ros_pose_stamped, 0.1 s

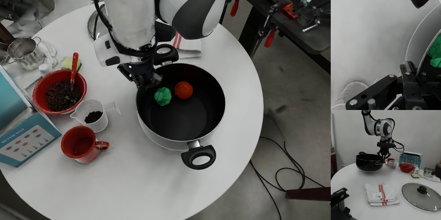R 696 95 105, 0 -1 -100, -56 83 -1, 4. Camera 827 430 661, -24 -38 -89, -85 53 0
pose: {position: {x: 0.6957, y: 0.0953, z: 0.1050}, orientation: {x: -0.293, y: 0.956, z: -0.005, w: 0.000}}
gripper: {position: 0.0043}

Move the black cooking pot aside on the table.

pose: {position: {x: 0.6947, y: 0.0952, z: 0.1117}, orientation: {x: -0.292, y: 0.957, z: 0.001, w: -0.001}}
gripper: {position: 0.0000}
